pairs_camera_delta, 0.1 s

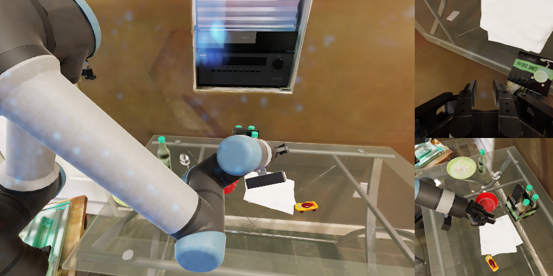R 195 50 626, 49 6 87, -84 30 45, 25. Camera 549, -1 -86 -50

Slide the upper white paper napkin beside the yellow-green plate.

position x=+5 y=+20 z=+1 rotation rx=-11.1 ry=-3.8 rz=-2.0
